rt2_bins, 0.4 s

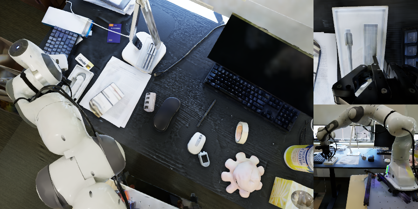R 451 599 24, -3 -8 -100, 11 99 -8, 16. Camera 324 84 1044, 19 8 -98, 38 -93 -1

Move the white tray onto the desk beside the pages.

0 126 128 121 124 129 128 210
